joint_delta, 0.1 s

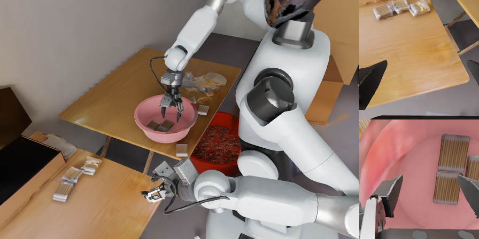R joints 45 63 -109 98 68 -29 -25, 431 -72 101, 1 21 -98, 100 -1 1, 71. L joints 121 -70 -71 -136 -27 27 28, 293 341 182, 79 -20 -58, -24 -97 0, 98. Camera -51 834 970, 33 -69 -65, -90 -43 0

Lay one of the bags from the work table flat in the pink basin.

R546582510552458471464501
